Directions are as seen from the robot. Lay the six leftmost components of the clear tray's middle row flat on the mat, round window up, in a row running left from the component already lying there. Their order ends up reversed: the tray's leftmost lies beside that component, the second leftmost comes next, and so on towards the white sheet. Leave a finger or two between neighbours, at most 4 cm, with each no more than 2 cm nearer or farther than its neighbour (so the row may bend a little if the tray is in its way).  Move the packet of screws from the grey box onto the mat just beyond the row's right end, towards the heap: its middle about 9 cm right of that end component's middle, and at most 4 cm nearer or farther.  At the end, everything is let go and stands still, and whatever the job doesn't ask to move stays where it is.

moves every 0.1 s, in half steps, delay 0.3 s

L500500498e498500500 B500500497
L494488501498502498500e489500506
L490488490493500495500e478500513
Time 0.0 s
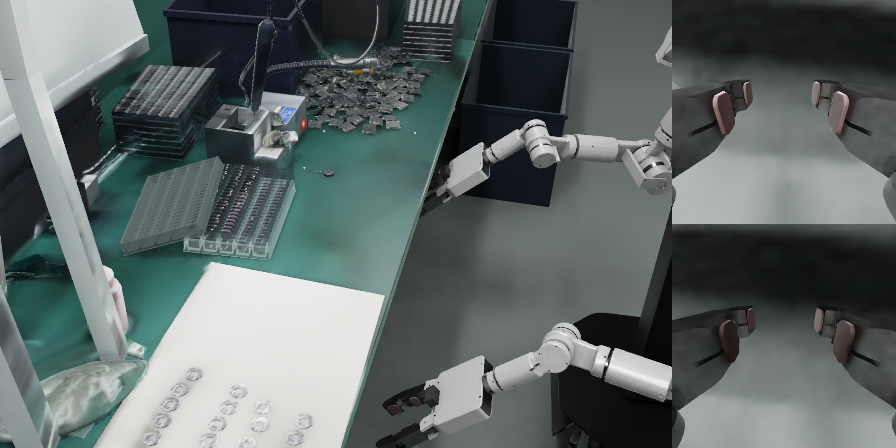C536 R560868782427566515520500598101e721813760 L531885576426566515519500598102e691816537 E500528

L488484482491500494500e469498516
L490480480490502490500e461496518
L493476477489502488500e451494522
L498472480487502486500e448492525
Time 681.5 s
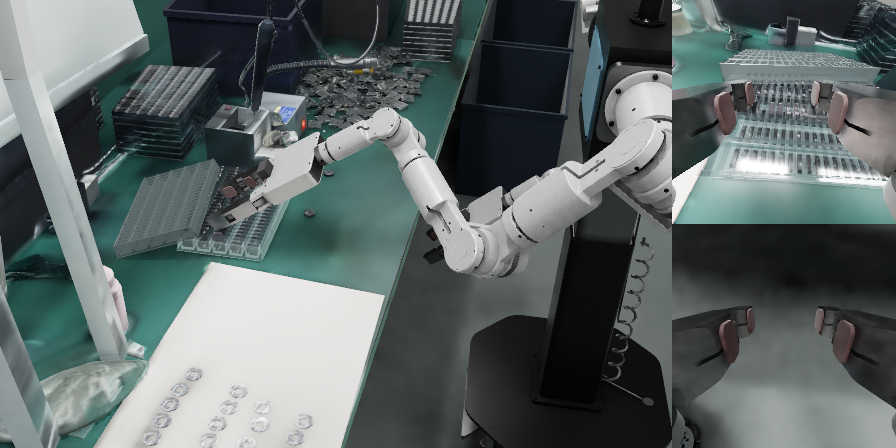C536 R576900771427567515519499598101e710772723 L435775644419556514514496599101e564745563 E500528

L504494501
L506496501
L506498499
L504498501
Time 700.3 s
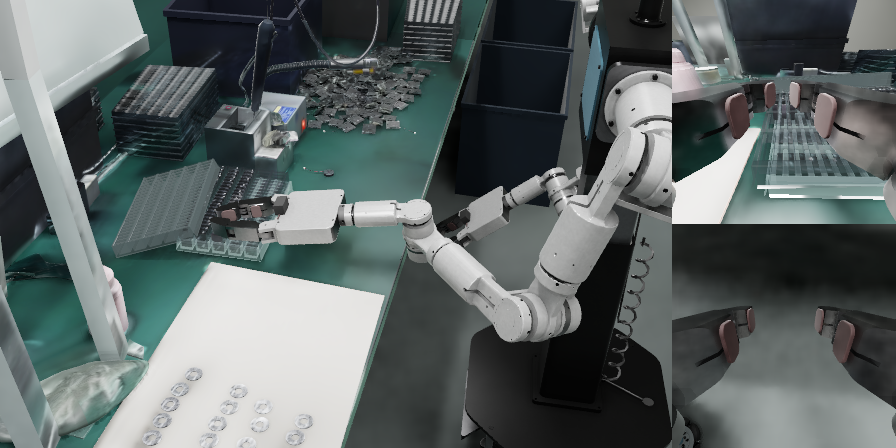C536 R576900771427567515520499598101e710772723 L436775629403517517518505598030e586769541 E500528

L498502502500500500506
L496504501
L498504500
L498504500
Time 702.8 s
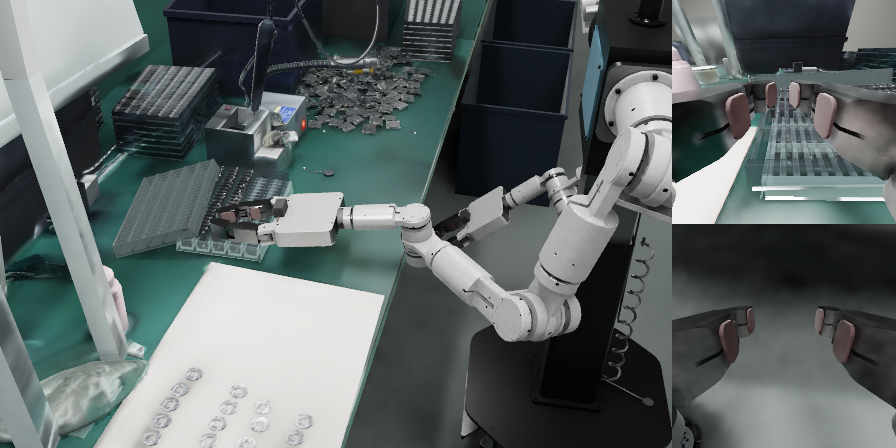C536 R576900771427567515520499598101e710772723 L435777630403516518519505598030e586768541 E500528

L498500500
hold
hold
hold
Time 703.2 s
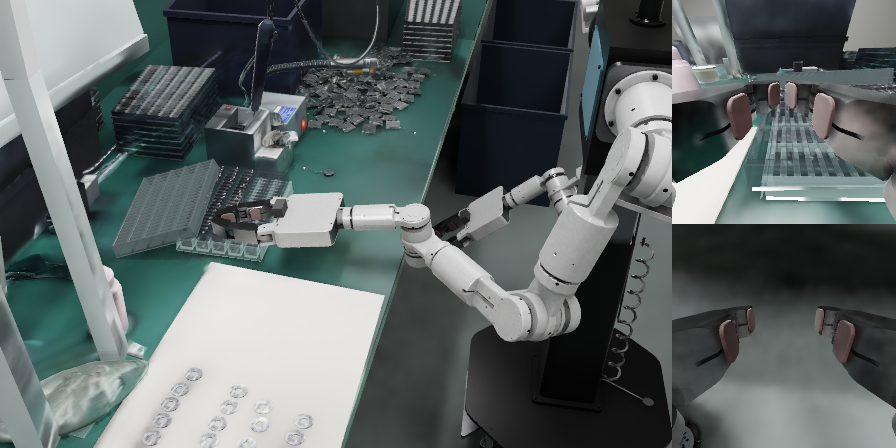C536 R576900771427567515520499598101e710772723 L434777630403517518519505598021e586768541 E500528

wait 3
L498498500
L498496500
L498496500
L500496500
L500494500
L500496500
L500494500
L500494500
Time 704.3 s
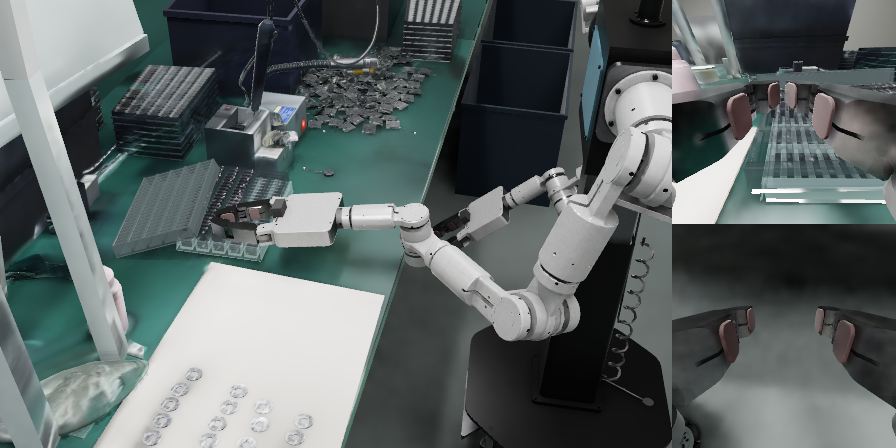C536 R576900771427567515520499598101e710772723 L434777630403517518519505598021e586768541 E500528

L500494500
L500494500
L500492500
L500490502
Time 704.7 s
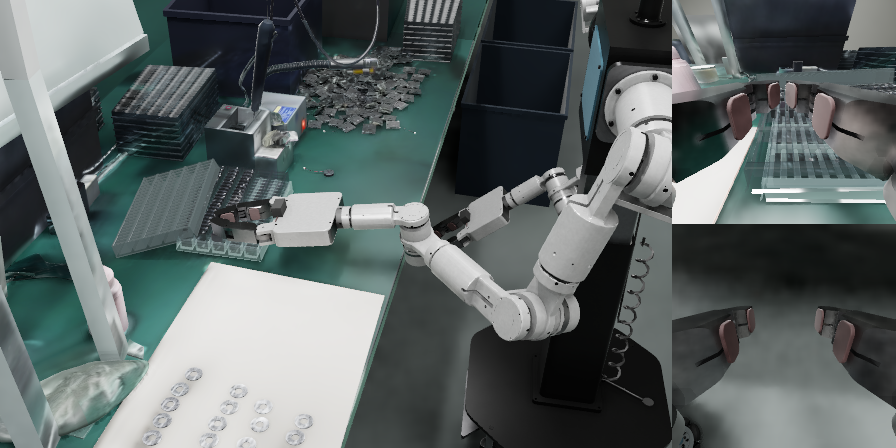C536 R576900771427567515520499598101e710772723 L434777630403517518519505598021e586768541 E500528

L500494502
hold
hold
hold
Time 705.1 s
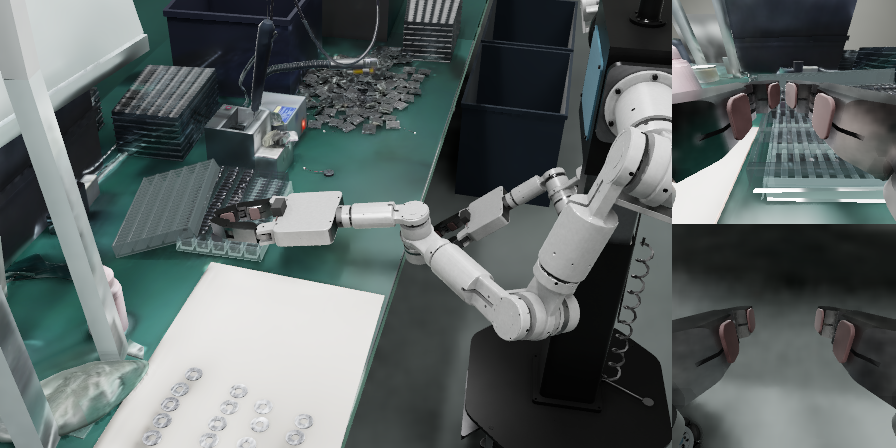C536 R576900771427567515520499598101e710772723 L434776629403518517519505598021e586768542 E500528

L500496500
L500494498
L500494498
L500492500
L500492502
L500490500
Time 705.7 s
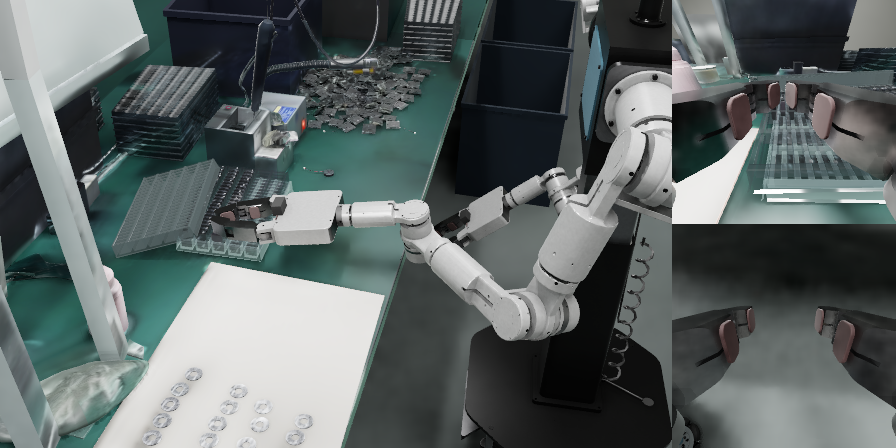C536 R576900771427567515520499598101e710772723 L434775630403518518519505598021e586768542 E500528

L500488500
L500488500
L500486500
L500486502
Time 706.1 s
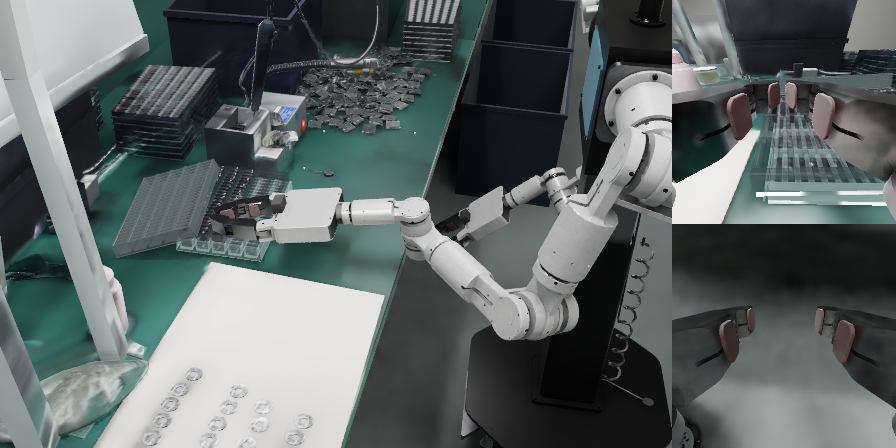C536 R576900771427567515520499598101e710772723 L434773629403518517518505598021e585768542 E500528

L500484500
L500482500
L500480502
L500480500
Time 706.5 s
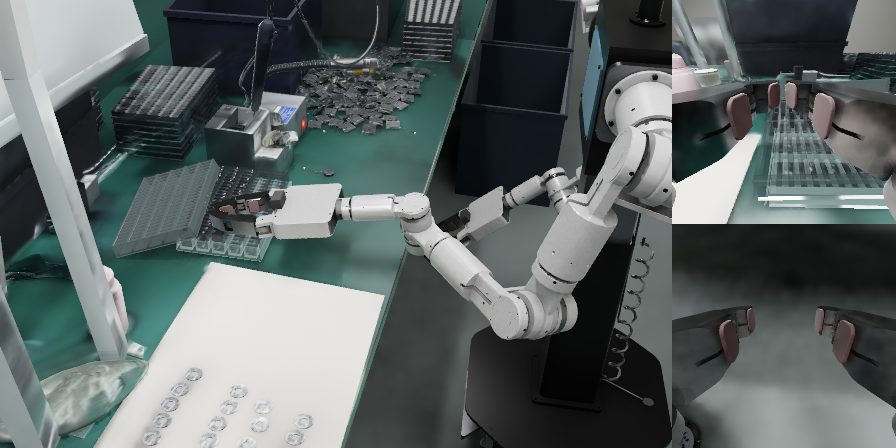C536 R576900771427567515520499598101e710772723 L434771629403518517518505598021e585767542 E500528

L500480500
L500482502
L500488502
L500496500
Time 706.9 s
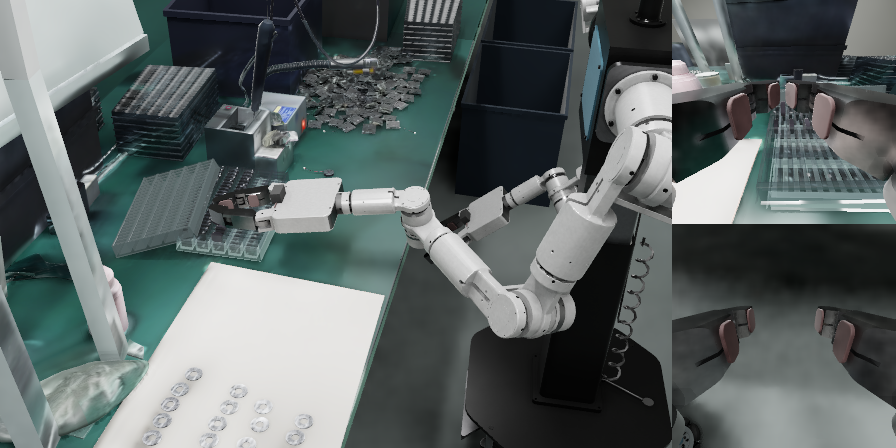C536 R576900771427567515520499598101e710772723 L434767629403518517518505598021e584767542 E500528

hold
Le505504507
L508498509
L516496519502502498500
